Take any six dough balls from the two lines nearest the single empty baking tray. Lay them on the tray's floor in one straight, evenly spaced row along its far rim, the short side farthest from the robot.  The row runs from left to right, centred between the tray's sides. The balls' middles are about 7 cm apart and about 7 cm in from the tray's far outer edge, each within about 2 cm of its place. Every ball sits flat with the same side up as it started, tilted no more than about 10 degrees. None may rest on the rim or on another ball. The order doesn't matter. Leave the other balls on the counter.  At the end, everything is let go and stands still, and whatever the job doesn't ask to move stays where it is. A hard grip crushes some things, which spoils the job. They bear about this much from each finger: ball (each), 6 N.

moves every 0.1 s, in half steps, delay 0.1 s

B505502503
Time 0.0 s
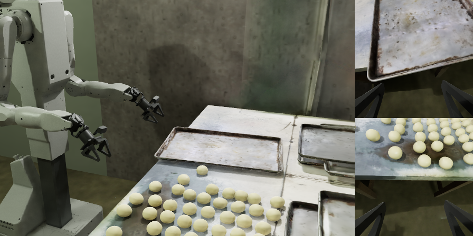C520 R424687620568562461463483409089e288657687 L479691759574563477459514410089e337657810 E500544

L503494501 B509504504
R497500497 L504494500 B514506505
R497502497 L504494500 B517508506
L503494501 B518509506
L503496501 B518509506
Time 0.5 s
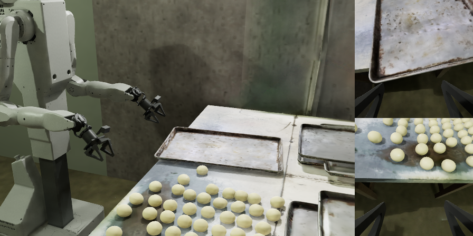C520 R428687621568562461464483408089e292657687 L482691760574563478460514409090e339657810 E500544

B518509506
B518509506
B518509506
B518509506
B518509506
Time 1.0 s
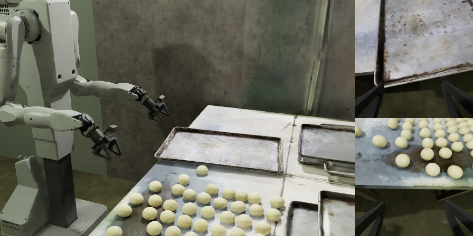C520 R436687623569562463465483408089e299657687 L488691763574563479462514409090e344657811 E500544

B518509506
B518509506
B518509506
B518509506
B518509506
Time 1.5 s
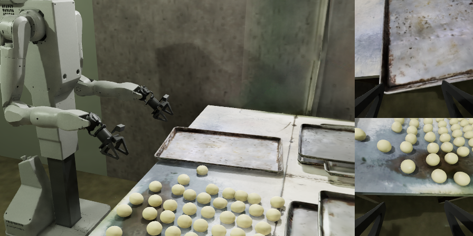C520 R444687626570562464467483407089e306657687 L494691766575563480463514408090e350657811 E500544

B518509506
B518509506
B518509506
B518509507
B518509507
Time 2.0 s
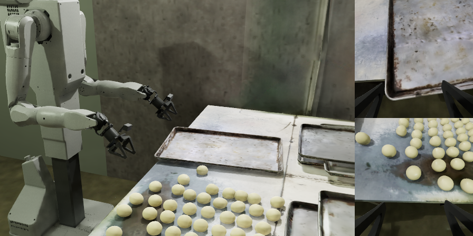C520 R452687628570562465468483407089e313657687 L499691770575563481465514408090e355657812 E500544

B518509506
B518509506
B518509506
B518509506
B519509506
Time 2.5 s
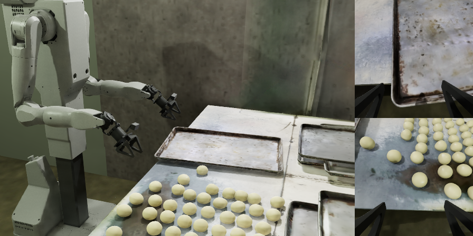C520 R460687631571562466470483406089e320657687 L505691773575563482466514407090e360657813 E500544

B519509506
B519509506
B518509506
B518509506
B518509506
